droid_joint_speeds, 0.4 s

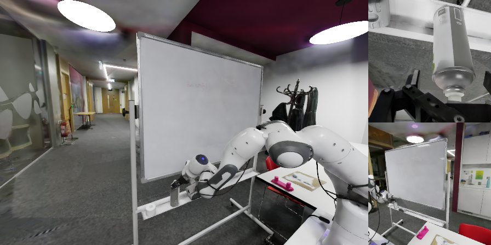R joints 58 54 -27 -96 -1 178 36, 673 427 80, 60 10 -79, -20 98 -3, 88. Camera -43 806 639, 86 -49 -14, -49 -87 4

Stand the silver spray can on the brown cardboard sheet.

[-0.08, 0.11, 0.05, 0.16, 0.00, -0.04, 0.00, 0.00]
